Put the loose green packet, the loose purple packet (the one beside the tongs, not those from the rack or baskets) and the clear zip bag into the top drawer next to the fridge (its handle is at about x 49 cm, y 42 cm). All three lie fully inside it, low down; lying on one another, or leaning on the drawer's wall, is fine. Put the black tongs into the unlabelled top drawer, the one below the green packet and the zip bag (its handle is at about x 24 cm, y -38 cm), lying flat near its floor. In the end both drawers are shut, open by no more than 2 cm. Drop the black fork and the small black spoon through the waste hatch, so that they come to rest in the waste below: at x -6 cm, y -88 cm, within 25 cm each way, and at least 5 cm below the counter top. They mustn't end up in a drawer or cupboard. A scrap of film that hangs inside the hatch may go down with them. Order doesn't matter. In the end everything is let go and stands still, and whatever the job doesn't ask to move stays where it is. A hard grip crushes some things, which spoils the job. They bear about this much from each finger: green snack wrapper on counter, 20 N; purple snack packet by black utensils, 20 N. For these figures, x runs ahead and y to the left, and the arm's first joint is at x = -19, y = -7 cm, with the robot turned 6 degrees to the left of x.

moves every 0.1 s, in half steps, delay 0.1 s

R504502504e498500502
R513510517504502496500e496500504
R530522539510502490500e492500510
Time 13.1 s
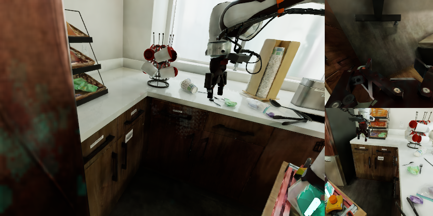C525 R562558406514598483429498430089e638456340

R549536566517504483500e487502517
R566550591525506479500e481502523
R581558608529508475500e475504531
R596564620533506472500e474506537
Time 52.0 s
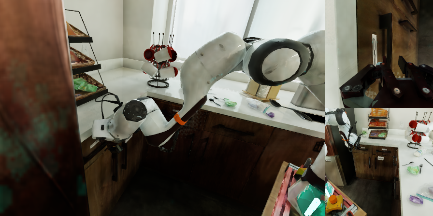C525 R444624391456578545577559473031e567510357

R465542520
R472524511
R478514507
R484508505
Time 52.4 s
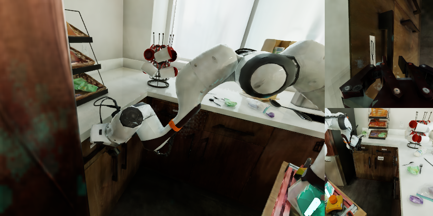C525 R441630394456577545576559474031e565518359

R488506503496498498470
R492506500496498498470
R524508489496498496473
R553508480496500494483
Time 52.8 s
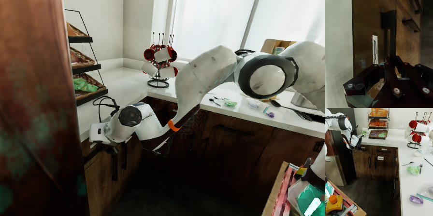C525 R441629394455577545576559474014e565517359

R567506475496500494486
R595506466494500492486
R614506459494500490486
R622506454495500488490
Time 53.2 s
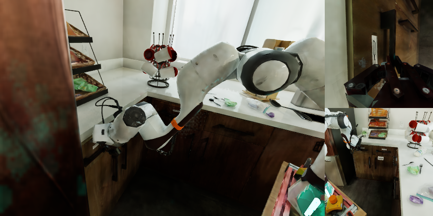C525 R446629392455578544577559474014e566513358

R632506452495502488490
R638506450495502488490
R636506450495502488490
R638506450495502486490
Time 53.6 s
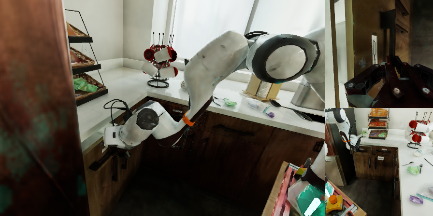C525 R459629388457580543578556473014e569504355

R640506449495500486490
R636506450495500486490
R636506450495500488490
R638506450495500488490
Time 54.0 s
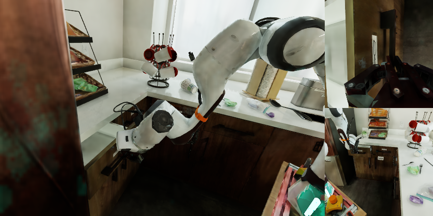C525 R472629384460582542580553472014e573496352

R634506450495500488490
R634506450493500488490
R636506450493500488490
R632506452495500488490
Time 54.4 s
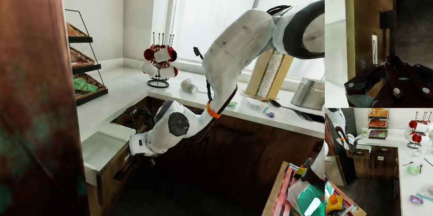C525 R485629379463583541582550472014e577489349

R634506450495500488490
R636506450495500488490
R632504452495502488490
R632504450495502488490
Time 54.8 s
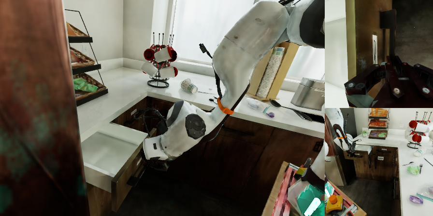C525 R499629374466585540584547471014e582483348

R634504450498502490490
R622504454498502490490
R604504461500502492490
R585504468
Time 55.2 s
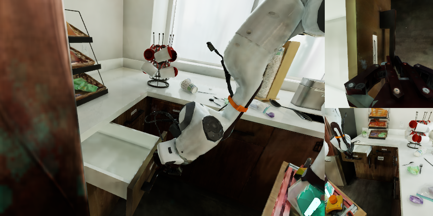C525 R512629370469587538585543470014e586478347

R563504475
R545504482
R535504484
R529504487
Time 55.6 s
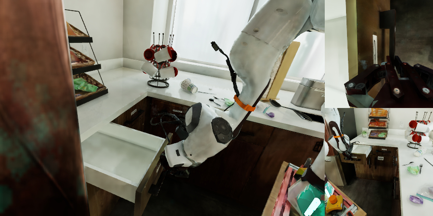C525 R516629368470587538585542470014e588476346

R524504489500500500517
R518504491500500500517
R523484483498500494517
R523460477498500490508
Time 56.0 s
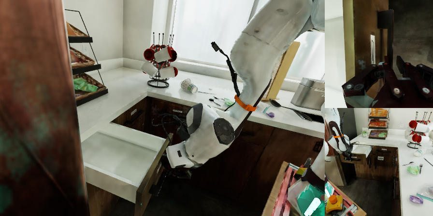C525 R518630368471588538586542470027e588476346

R523432471495500486500
R531412469495498482500
R533398482495496482514
R534392500495496482514
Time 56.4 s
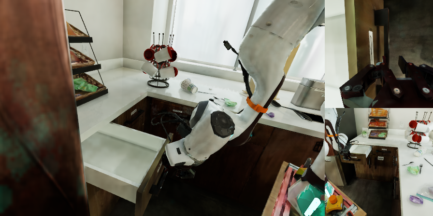C525 R520623363479591535588534467033e595471344

R535394518495496480527
R535396530495496480517
R534400536495494478531
R532402539497494478523
